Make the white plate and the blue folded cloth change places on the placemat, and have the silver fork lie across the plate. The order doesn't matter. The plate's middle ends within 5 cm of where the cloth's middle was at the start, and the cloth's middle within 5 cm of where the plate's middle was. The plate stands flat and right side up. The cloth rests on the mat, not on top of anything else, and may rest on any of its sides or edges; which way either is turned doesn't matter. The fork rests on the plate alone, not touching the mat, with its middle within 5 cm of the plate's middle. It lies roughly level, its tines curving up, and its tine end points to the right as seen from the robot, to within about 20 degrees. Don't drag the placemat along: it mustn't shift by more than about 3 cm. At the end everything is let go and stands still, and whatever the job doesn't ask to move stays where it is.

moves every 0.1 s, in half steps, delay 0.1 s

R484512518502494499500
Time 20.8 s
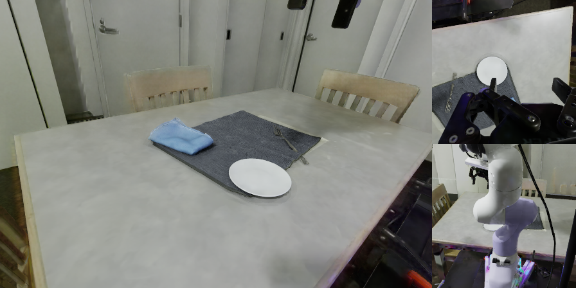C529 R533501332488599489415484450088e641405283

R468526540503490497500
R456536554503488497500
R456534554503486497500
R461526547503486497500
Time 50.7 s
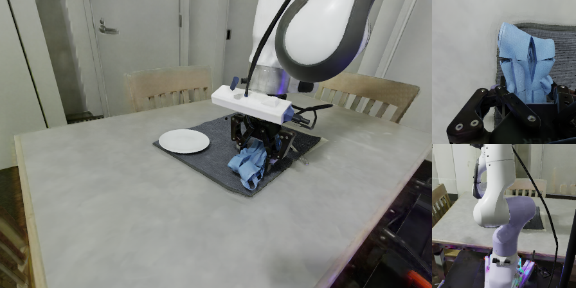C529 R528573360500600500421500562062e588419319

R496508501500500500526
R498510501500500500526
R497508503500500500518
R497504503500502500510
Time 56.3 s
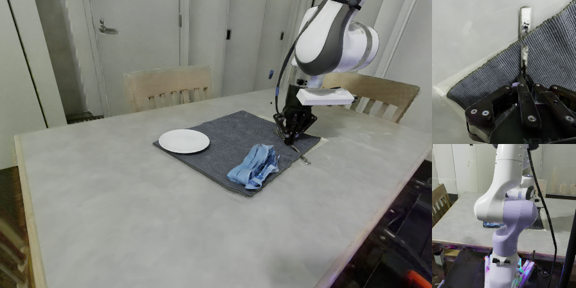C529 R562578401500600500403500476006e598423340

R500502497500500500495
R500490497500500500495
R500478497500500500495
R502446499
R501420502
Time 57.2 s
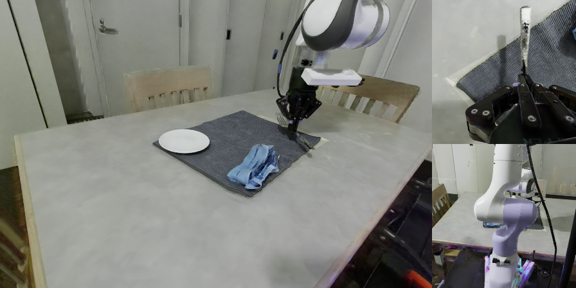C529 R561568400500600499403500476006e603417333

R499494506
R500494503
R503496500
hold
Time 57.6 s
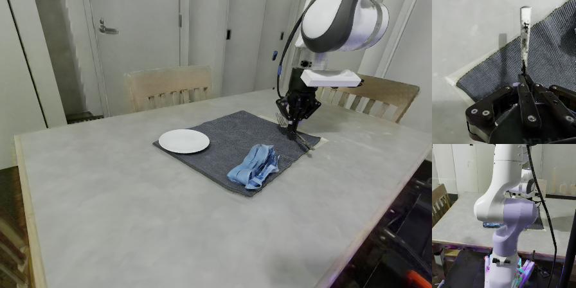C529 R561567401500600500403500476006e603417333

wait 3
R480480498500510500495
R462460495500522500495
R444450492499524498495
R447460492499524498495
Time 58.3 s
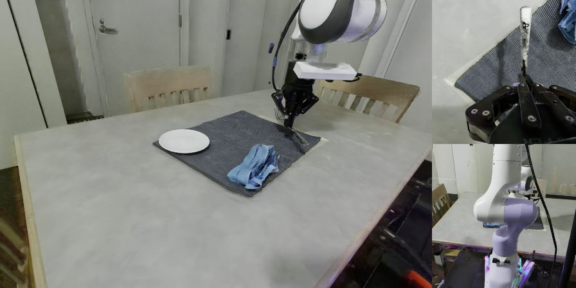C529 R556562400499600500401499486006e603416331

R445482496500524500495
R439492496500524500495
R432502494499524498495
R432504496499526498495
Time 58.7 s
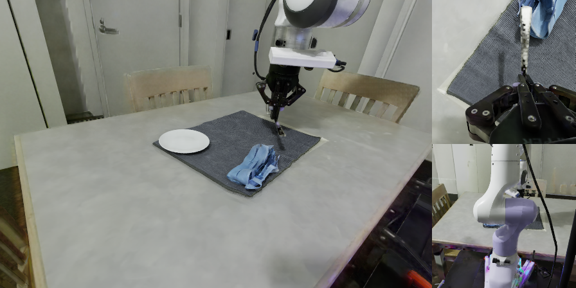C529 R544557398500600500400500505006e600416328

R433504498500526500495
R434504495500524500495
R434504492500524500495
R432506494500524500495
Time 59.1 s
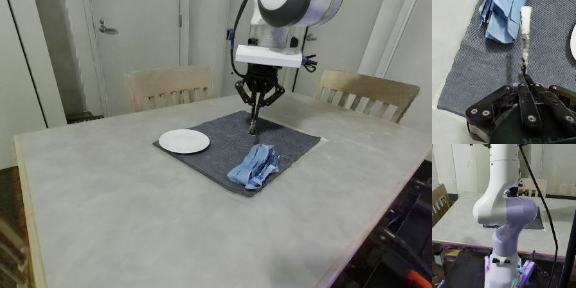C529 R528558397500600500403500526006e592420328

R434506495500524500495
R434506495499526498495
R431504495499526498495
R431504495498524501495
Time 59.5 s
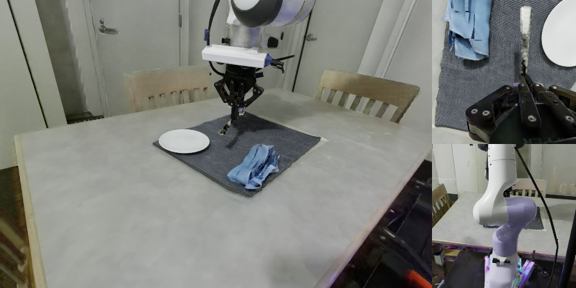C529 R515558395500600501410500543006e585425328

R432504494498524501495
R435506494500526500495
R432506494499526498495
R430508493499524498495
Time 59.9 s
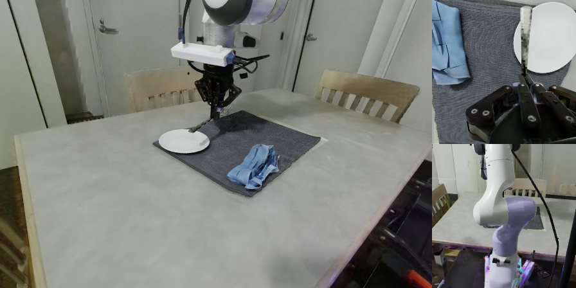C529 R503558393500600501418500558006e579430328

R435518497497524500495
R438524497498524501495
R463520497500514500495
R473524499500510500495
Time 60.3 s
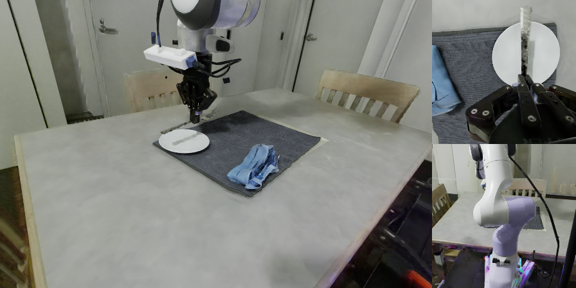C529 R489562392500600500429500571006e571438328

R479528499500510500495
R473538499498510501494
R482526497498506501495
R490516500
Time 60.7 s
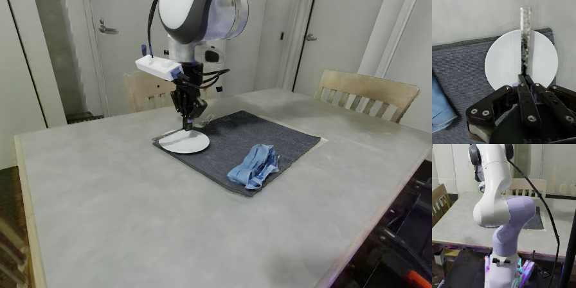C529 R486568391500600500434500575006e568443328

R497516503
R497524500
R494524499
R494518499
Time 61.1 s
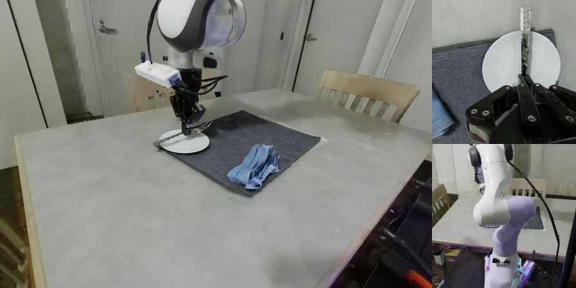C529 R486571392500600501434500575006e567445329

R496516501
R494518499
R494518499
R494510499
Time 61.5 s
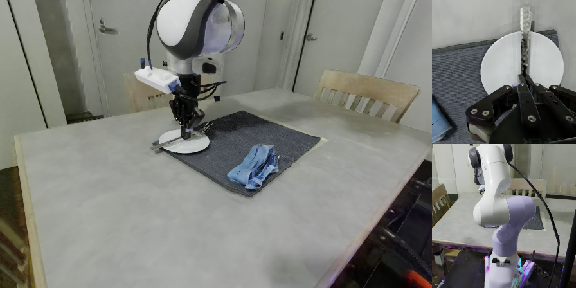C529 R485574392500600501434500575006e566447329

R496504501
hold
R500504500
R499504498
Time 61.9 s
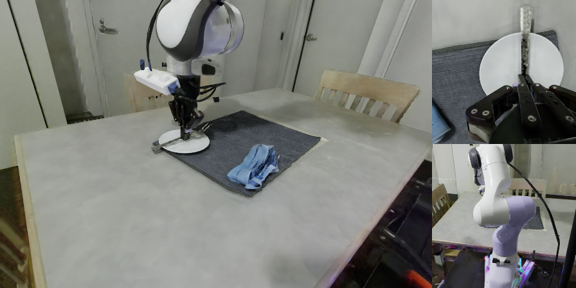C529 R485574392500600500434500575006e566447329

R499504498
hold
hold
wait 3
R500500500500500500540
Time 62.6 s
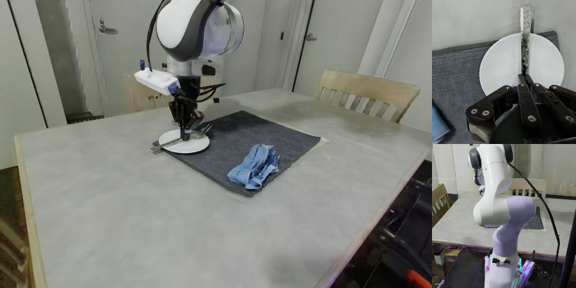C529 R485574392500600500434500575006e566447330

R500500500500500500540
R500496500500500500540
R500492500500500500540
R503452497500500500540
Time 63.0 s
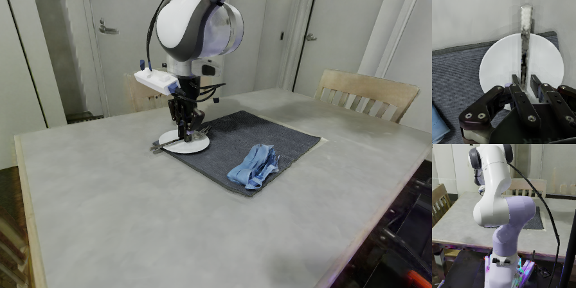C529 R485574392500600500434500575031e566446329

R508412494499500498540
R520386481500500497540
R527396473500500497534
R530412467502500499525
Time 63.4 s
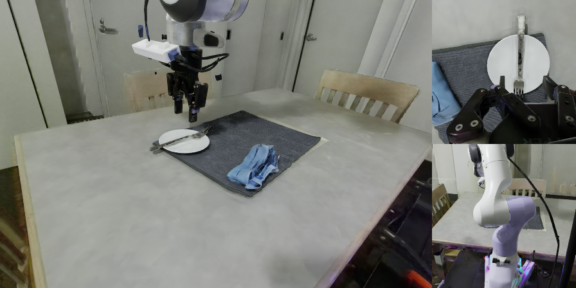C529 R486554389499600499434500575072e573436326

R533412468502500499515
R524444482502502499506
R514484491
R503514503
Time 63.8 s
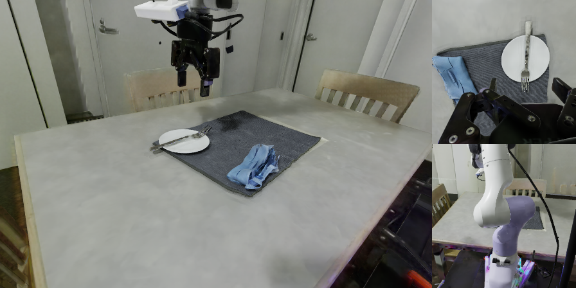C529 R490542385499600500434500575088e579426321

R500506503
R500492500
R504496499
hold
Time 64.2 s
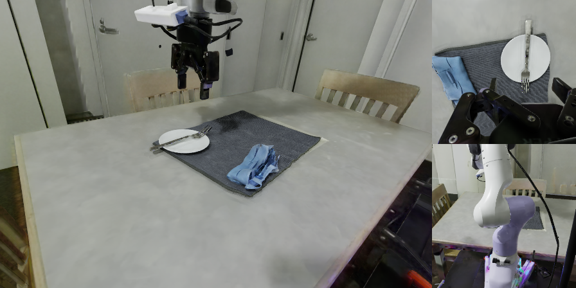C529 R490543385500600500434500576088e579427321

hold
hold
hold
hold
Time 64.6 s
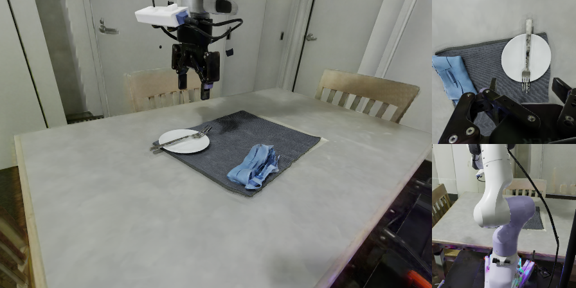C529 R490543385500600500435500576088e579427321

hold
hold
hold
hold
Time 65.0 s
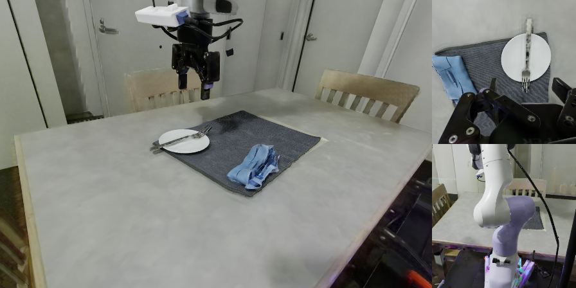C529 R490543385500600500435500576088e579427321

hold
hold
hold
hold
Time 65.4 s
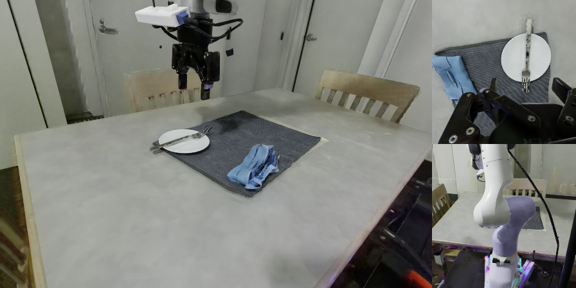C529 R490543385500600500435500576088e579427321

hold
hold
hold
hold
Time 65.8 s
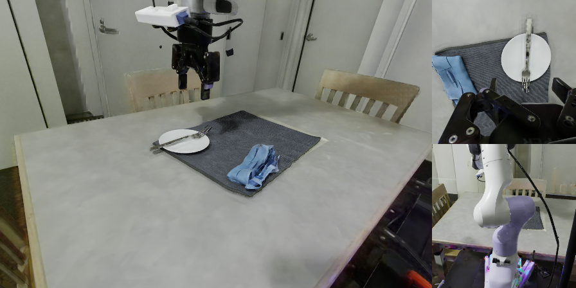C529 R490543385500600500435500576088e579427321

done
